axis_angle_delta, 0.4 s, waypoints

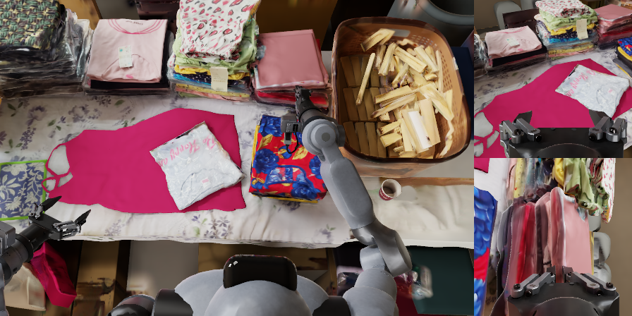R 722 -145 215, 88 12 -47, 46 6 88, 11. L 291 452 277, 75 -30 -58, -37 -93 0, 90. Camera -14 29 1248, 42 1 -91, 3 -100 1

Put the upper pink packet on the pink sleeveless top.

right position: -0.6 -0.2 0.2; rotation: -0.83 0.25 -0.51 0.2; gripper: 0.0
